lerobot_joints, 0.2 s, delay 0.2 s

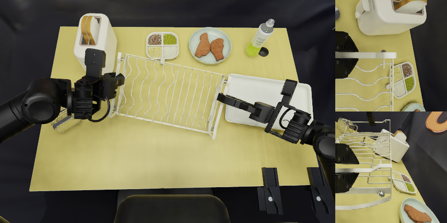R joints 15 -54 -16 -116 -105 48 3, 441 -206 169, 53 75 -40, 30 -60 -74, 14. L joints -80 65 -81 -122 122 35 60, 513 176 191, 63 -8 -78, -20 -98 -6, 10. Camera 152 -2 870, 32 -1 -95, 0 -100 1
{"right_j1.pos": 15.2, "right_j2.pos": -54.4, "right_j3.pos": -16.2, "right_j4.pos": -116.2, "right_j5.pos": -104.6, "right_j6.pos": 48.5, "right_j7.pos": 3.3, "right_grip.pos": 13, "left_j1.pos": -80.5, "left_j2.pos": 65.1, "left_j3.pos": -80.5, "left_j4.pos": -122.4, "left_j5.pos": 121.7, "left_j6.pos": 34.6, "left_j7.pos": 59.9, "left_grip.pos": 10}

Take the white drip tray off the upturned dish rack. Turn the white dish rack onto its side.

{"right_j1.pos": 18.2, "right_j2.pos": -48.8, "right_j3.pos": -17.2, "right_j4.pos": -119.7, "right_j5.pos": -81.4, "right_j6.pos": 38.3, "right_j7.pos": 21.1, "right_grip.pos": 0, "left_j1.pos": -70.0, "left_j2.pos": 72.3, "left_j3.pos": -83.2, "left_j4.pos": -135.5, "left_j5.pos": 97.1, "left_j6.pos": 14.5, "left_j7.pos": 58.9, "left_grip.pos": 0}
